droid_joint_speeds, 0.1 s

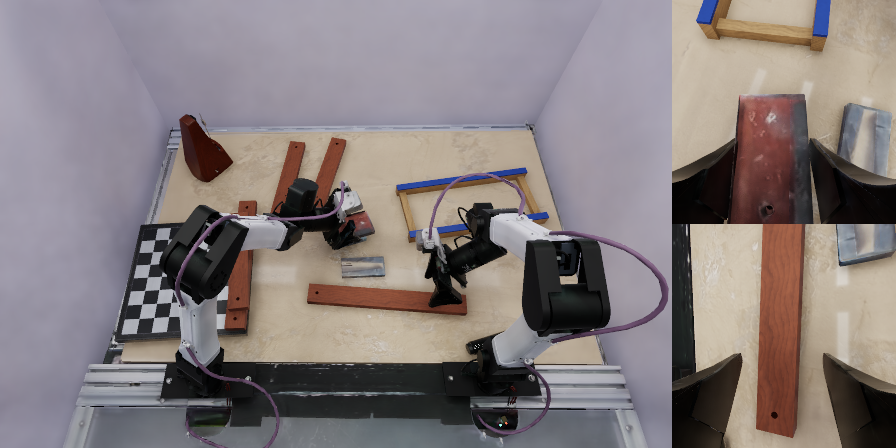R joints 1 92 47 -56 -49 -84, 197 -193 60, -15 75 -64, 96 -4 -28, 79. L joints -31 114 58 22 36 24, 367 -18 56, 28 -85 -45, -95 -30 -3, 62. Camera -159 -1 963, 51 2 -86, 0 -100 -3

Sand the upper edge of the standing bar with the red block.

[1.48, -0.43, -0.16, 1.01, 1.55, 1.54, 0.14, 0.00, 0.00, 0.00, 0.00, 0.00, 0.00, 0.75]
